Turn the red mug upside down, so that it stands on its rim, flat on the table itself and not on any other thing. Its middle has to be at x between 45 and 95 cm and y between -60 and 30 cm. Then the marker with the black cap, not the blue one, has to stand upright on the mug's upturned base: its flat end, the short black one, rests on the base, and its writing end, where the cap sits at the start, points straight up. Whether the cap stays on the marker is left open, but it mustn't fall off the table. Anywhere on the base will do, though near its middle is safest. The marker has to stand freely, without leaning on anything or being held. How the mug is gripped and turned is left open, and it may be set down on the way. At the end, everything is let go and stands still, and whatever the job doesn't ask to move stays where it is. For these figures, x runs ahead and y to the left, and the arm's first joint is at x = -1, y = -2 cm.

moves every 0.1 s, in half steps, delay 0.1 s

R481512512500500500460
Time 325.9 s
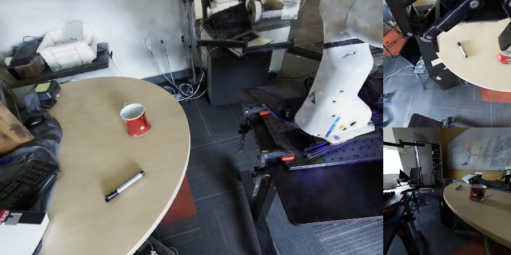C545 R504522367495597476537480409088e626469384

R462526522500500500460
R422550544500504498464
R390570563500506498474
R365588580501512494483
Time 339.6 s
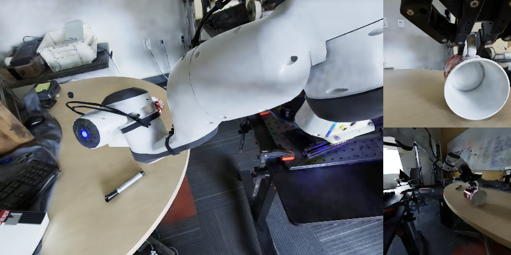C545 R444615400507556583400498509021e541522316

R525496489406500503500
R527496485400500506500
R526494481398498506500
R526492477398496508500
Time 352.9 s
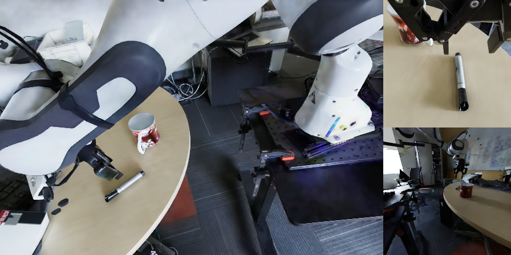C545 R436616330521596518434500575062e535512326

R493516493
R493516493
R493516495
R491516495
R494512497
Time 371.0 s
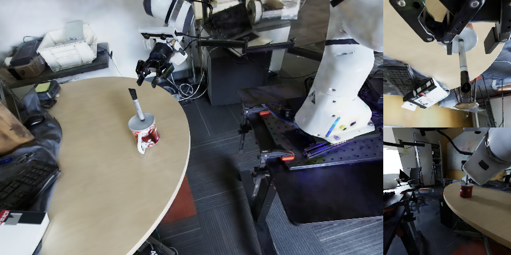C545 R452593398468527409406499533053e531494393

hold
hold
hold
hold
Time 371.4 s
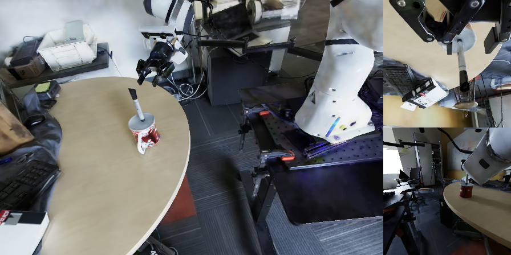C545 R452593398468527409406500533053e531494394

hold
hold
hold
hold
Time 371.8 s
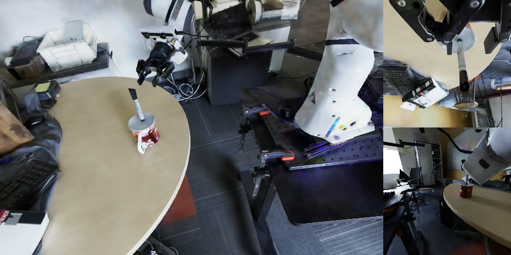C545 R452593398468527409406500533053e531494393

hold
hold
hold
hold
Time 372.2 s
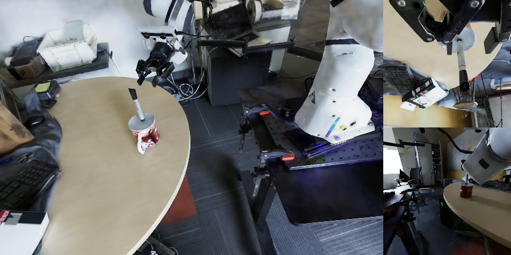C545 R452593398468527409406500533053e531494393

hold
hold
hold
hold
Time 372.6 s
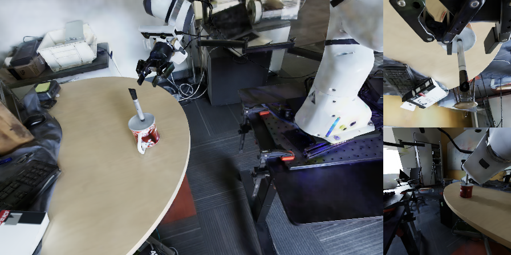C545 R452593398468527409406500533053e531494393

done
